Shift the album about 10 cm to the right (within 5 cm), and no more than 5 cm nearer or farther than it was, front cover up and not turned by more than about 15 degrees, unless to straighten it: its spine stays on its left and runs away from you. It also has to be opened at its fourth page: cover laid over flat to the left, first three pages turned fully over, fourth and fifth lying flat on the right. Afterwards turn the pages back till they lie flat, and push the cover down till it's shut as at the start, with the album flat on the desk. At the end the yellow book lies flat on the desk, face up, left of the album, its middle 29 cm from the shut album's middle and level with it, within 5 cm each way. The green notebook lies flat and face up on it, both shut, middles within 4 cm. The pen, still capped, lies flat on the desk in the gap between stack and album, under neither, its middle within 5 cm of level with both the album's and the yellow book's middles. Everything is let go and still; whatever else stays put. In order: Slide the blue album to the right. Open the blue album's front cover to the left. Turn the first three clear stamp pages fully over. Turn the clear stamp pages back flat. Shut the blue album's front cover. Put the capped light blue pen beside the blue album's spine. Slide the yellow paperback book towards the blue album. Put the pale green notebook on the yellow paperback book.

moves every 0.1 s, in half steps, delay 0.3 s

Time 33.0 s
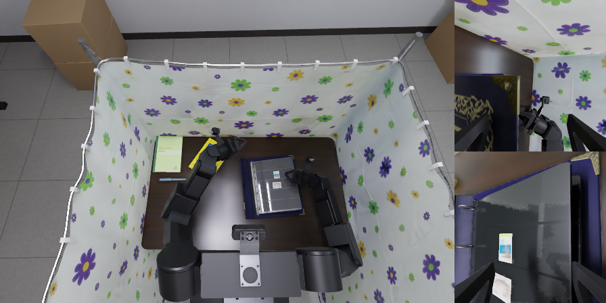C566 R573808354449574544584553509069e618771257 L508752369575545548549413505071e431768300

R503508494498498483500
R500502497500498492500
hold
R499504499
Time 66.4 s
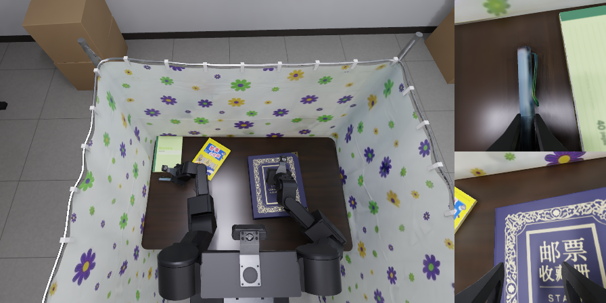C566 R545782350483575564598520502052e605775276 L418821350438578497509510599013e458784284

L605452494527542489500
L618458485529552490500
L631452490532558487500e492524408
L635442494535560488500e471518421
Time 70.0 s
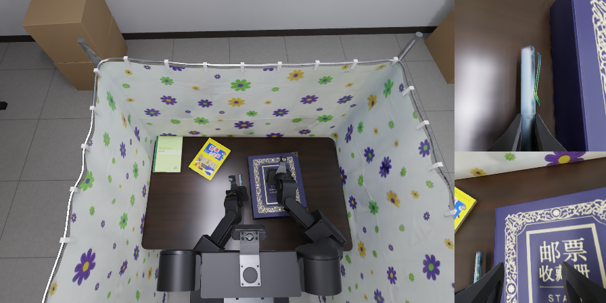C566 R545782350483575564598520502052e605775276 L510814338524574563594465506011e455793249

L498560489491500502490
L495544488491500502516e489500502
L493532490493498501516e489500502
L490524492496500504513
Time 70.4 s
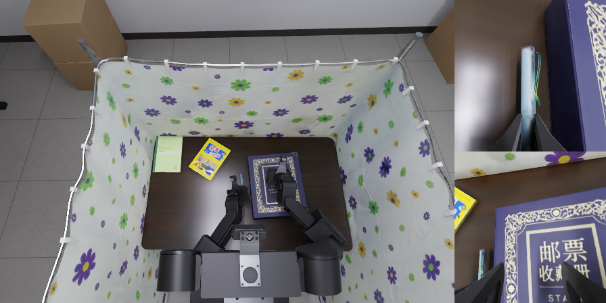C566 R545782350483575564598520502052e605775276 L512816340525571565593464503011e455793249

L490522492496502504500
L489522494496500504500
L489522494496500504500
L495516494
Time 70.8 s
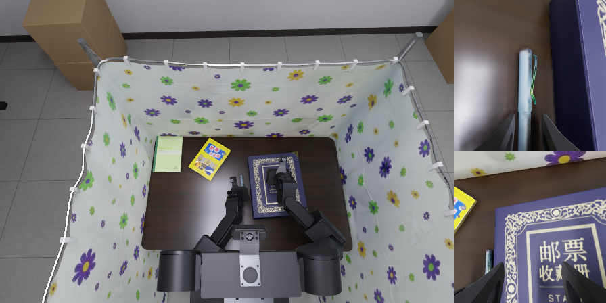C566 R545782350483575564598520502052e605775276 L512818339525572565593463505024e454793249

L493490495
L489470497
L477436502
L470406514506500503500
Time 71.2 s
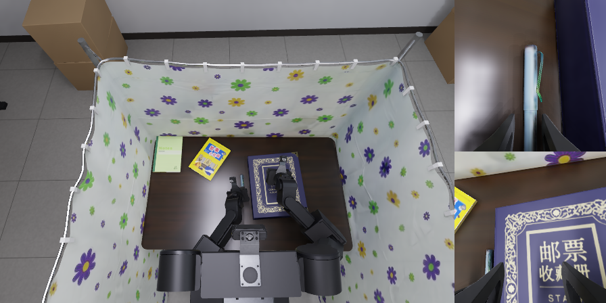C566 R545782350483575564598520502052e605775276 L511820339524573563593464506024e453793250

L446414557512502511518
L428442587513506515517
L402478600510504523526
L390496602506500524517
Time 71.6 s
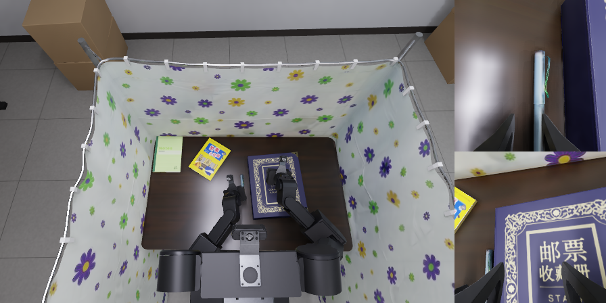C566 R545782350483575564598520502052e605775276 L506814338521577560595468507024e451793252

L393510599502500526525
L392508601503500527517
L401508593503498524522
L408508583503498521514
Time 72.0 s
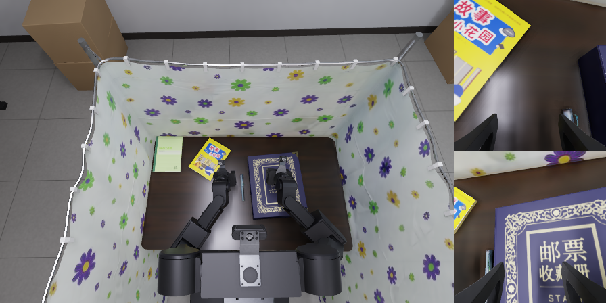C566 R545782350483575564598520502052e605775276 L490806358515575565598482499059e438787268

L433510560501498516513
L447508543499498511507
L472504520
L484502509
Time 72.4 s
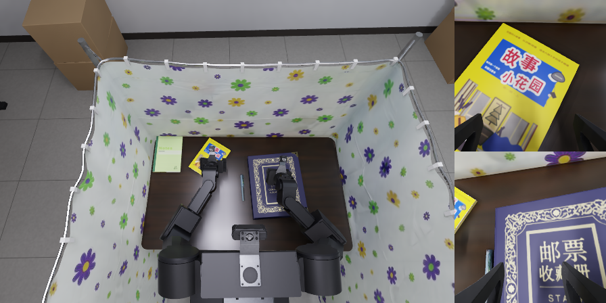C566 R545782350483575564598520502052e605775276 L474806374504574567600497497084e430781279

L491500502
L494500503
L494498503
L494498503
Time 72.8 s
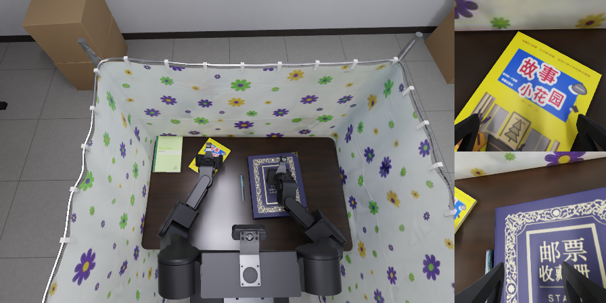C566 R545782350483575564598520502052e605775276 L470807378502575567600501497089e428779282

L494498503
hold
hold
hold
hold
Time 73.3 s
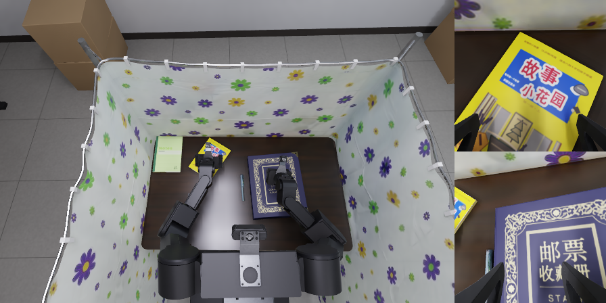C566 R545782350483575564598520502052e605775276 L469807378501575567600501497089e428779282

L498512504500506500500
L498524510500512500500
L489542512500516503500
L488550514497518503500
L488554508496510504500
L490548504
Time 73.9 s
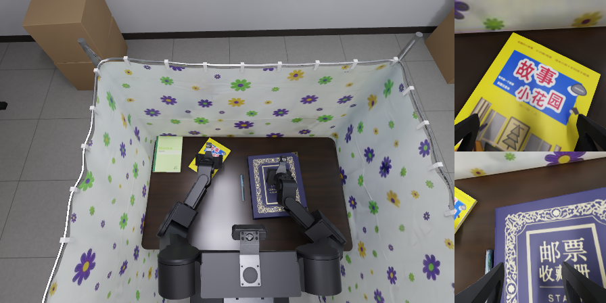C566 R545782350483575564598520502052e605775276 L470810380507574567600500490089e426778282

L500544497
L506542495
L517542471497496500500
L520552444494490500500
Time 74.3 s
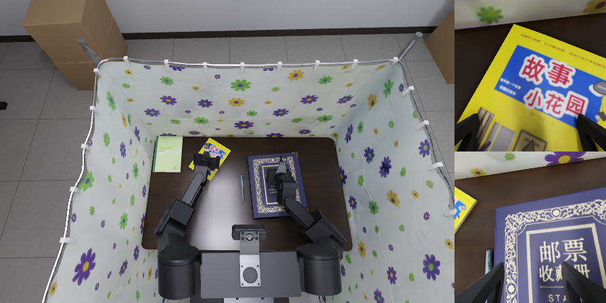C566 R545782350483575564598520502052e605775276 L466818382509574567599501485089e425777283

L527548416493486498500
L532548393490484498500
L534548407487492498500
L539550406486492496500
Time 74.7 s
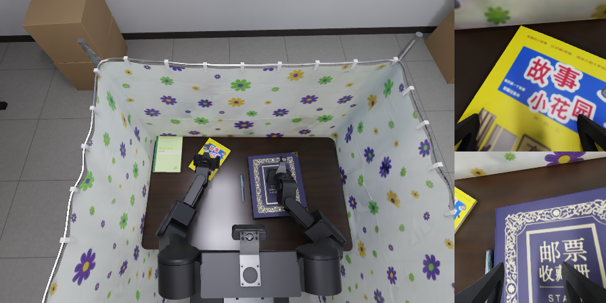C566 R545782350483575564598520502052e605775276 L466818382504570571600502492089e427779281

L535546396487486498500
L540548404486494496500
L542548403486494496500
L536546394486488499500e542530424
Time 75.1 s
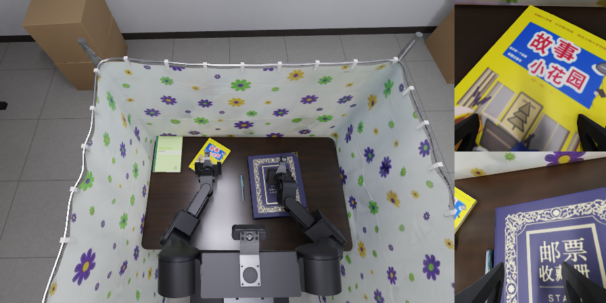C566 R545782350483575564598520502052e605775276 L467818373497570572600502502089e429783274

L543548402485492495500
L540546404485490492500
L533544397485484495500
L536546403485490495500
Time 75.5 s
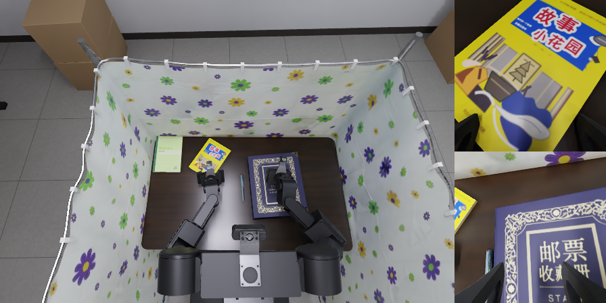C566 R545782350483575564598520502052e605775276 L469819361488569572599503514090e435788263

L541528414490494495500
L536528408492488497500
L540530413490492495500
L540526416489492494500
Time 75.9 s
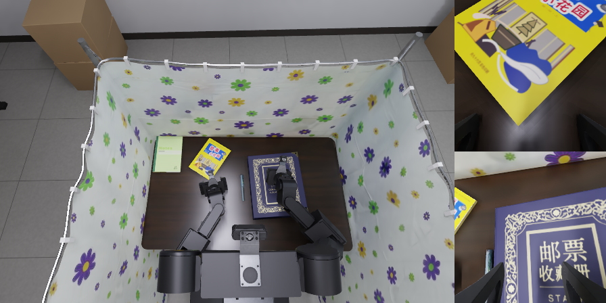C566 R545782350483575564598520502052e605775276 L471821349482571568597501525090e440791254

L536524406489486497500
L537526413489490494500
L535518425489494494500
L529510428489492497500
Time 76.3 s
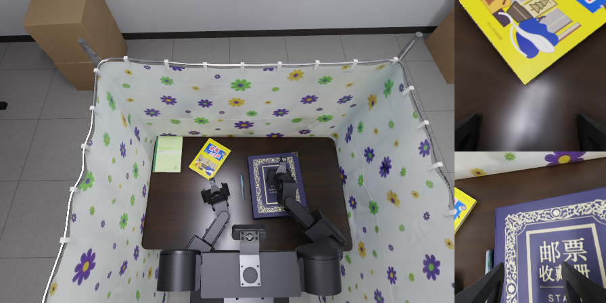C566 R545782350483575564598520502052e605775276 L473821341476570567594501533090e444792248

L529494436492496497500
L527474462495502494500
L518442484
L513414491e500500508
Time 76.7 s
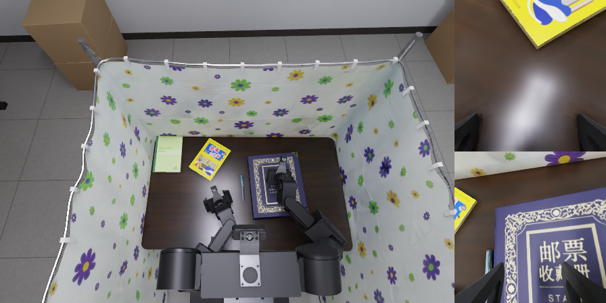C566 R545782350483575564598520502052e605775276 L475821330469571563591502542090e450793240

L514418498505502493500e504500510
L513432502506502495500
L507456505506500497500
L508476503506500495500
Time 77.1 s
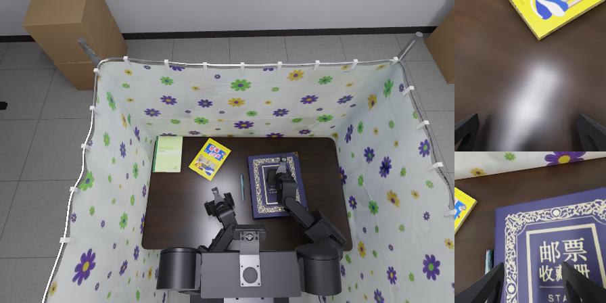C566 R545782350483575564598520502052e605775276 L477815324469575558591504542090e451793238

L510486502
L508486500
L508486500
L508486500
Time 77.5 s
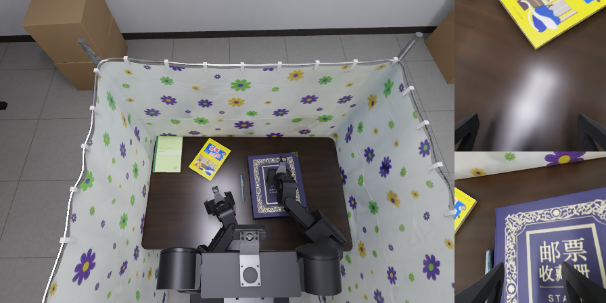C566 R545782350483575564598520502052e605775276 L478808324470575560591503541090e451793239

L508490500
L506494500
hold
hold
hold
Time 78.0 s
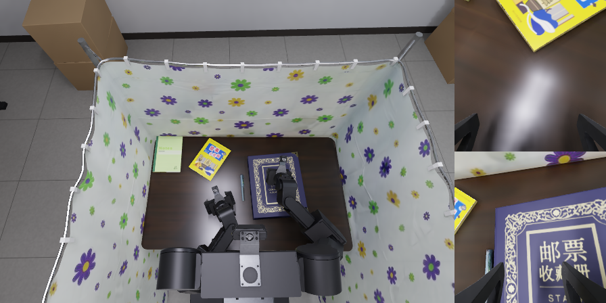C566 R545782350483575564598520502052e605775276 L479806324471574561591502541090e452793239

hold
L501500516500508500500
L500500533500514500500
L491496568503526503500
L483500588501534504500
L474498615505542509500
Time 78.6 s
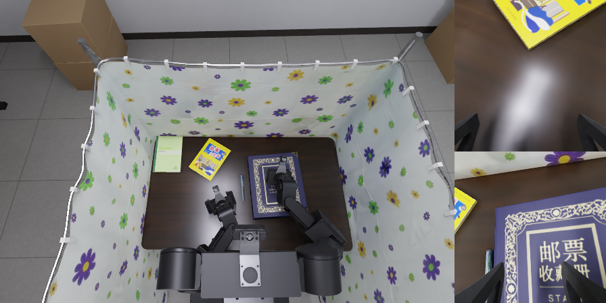C566 R545782350483575564598520502052e605775276 L480807325474575560592500540090e452793240

L474506629504548507500e416468595
L465512637502548511506e420458597
L455518638501546510506
L455518641501546510506
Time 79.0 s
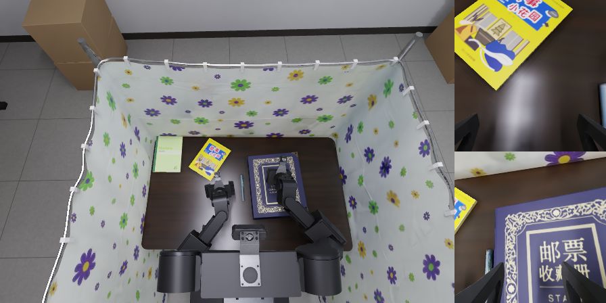C566 R545782350483575564598520502052e605775276 L483805344497574567600496508090e438789257

L446522640498542510500
L449526622497534508500
L448528604495526510500
L457534569494518508500
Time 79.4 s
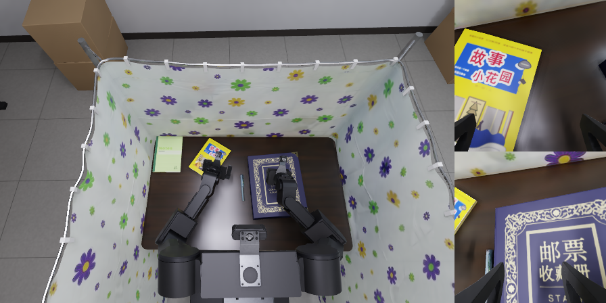C566 R545782350483575564598520502052e605775276 L483804370524572565594498467096e425780277

L464534549493510507500
L472530520493504504500
L474526507494496505500
L480518499496496504500
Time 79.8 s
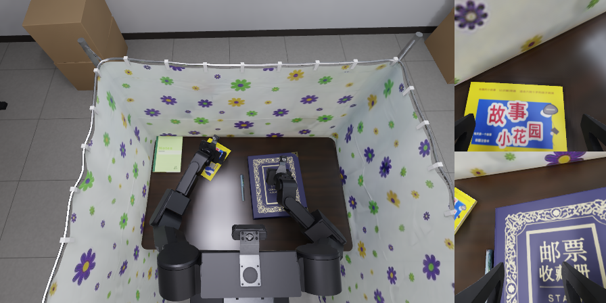C566 R545782350483575564598520502052e605775276 L479803388535571561586501449097e421769292

L483518496
L485516498
L485516498
L483514499
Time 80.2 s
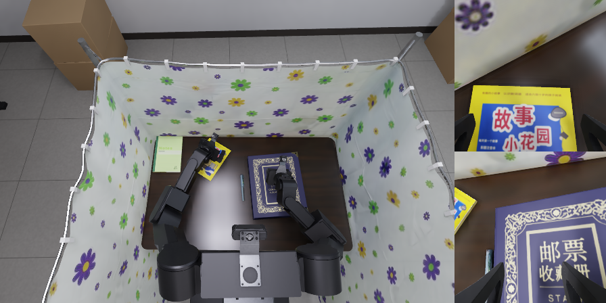C566 R545782350483575564598520502052e605775276 L478805390536572559585500447097e421767295

L487510498
L493506498
hold
hold
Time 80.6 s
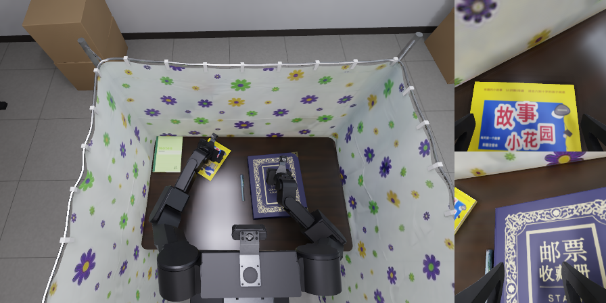C566 R545782350483575564598520502052e605775276 L477806390535573559585501448097e420767295

hold
L510510518
L522518534
L537524553
L552518561501504499500
L543520553
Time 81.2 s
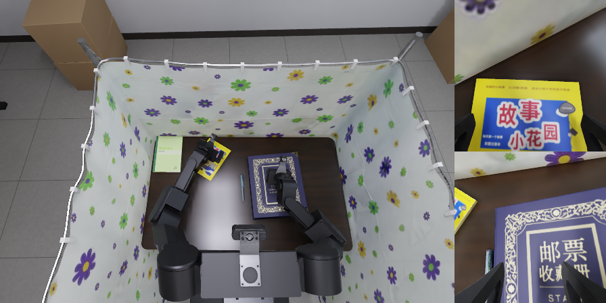C566 R545782350483575564598520502052e605775276 L475809391534574558586501449097e421766296

L529528547
L526534544
L524536532
L519534518
